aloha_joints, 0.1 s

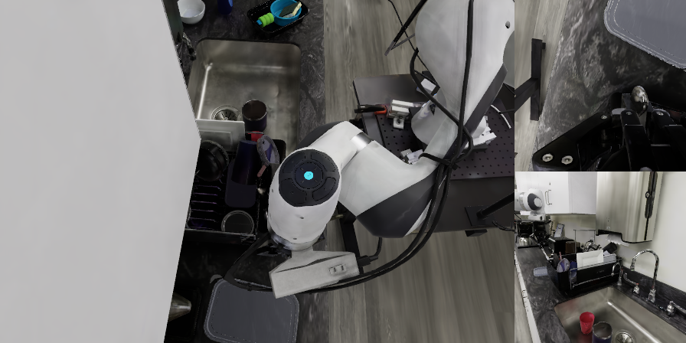R joints 30 24 9 -96 -5 120 120, 528 401 233, 0 -1 -100, 99 15 0, 10. Camera 598 572 926, -3 -46 -89, -100 7 0
[0.518, 0.416, 0.154, -1.684, -0.080, 2.088, 2.102, 0.11]

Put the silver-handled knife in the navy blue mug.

[0.536, 0.400, 0.159, -1.550, -0.069, 1.942, 2.113, 0.00]
